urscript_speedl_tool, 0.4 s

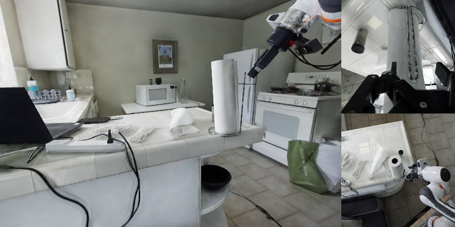R 295 10 637, -55 81 21, -34 2 -94, 66. Camera 238, -1 22 98, 100 3 0

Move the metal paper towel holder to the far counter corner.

speedl(in_tool([-0.007, 0.000, 0.028, -0.01, 0.00, 0.00]), a=5)
rq_move(126)
